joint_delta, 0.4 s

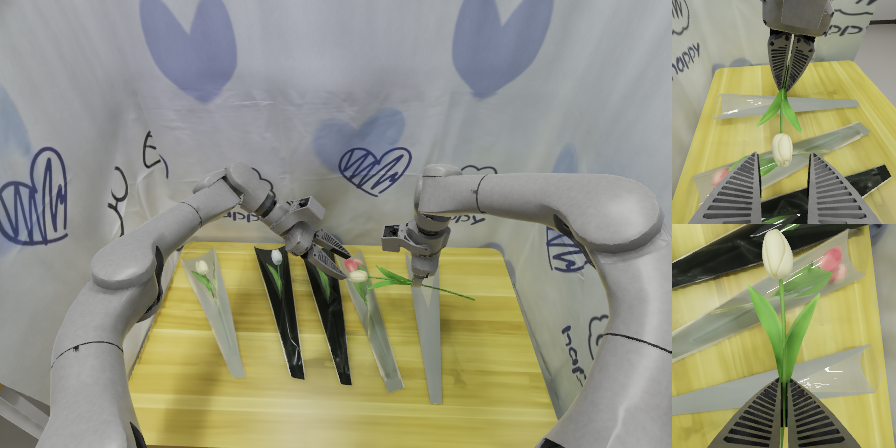R joints 51 -29 -134 -93 64 -50 39, 570 -182 126, 13 -3 -99, 97 -19 14, 4. L joints -15 31 97 -52 -50 2 -73, 596 4 162, -10 -71 -70, -99 13 0, 59. Camera -51 -7 937, 71 3 -70, 4 -100 -1

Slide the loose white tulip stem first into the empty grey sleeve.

R511499482501456549529496 L500500500500500500500501
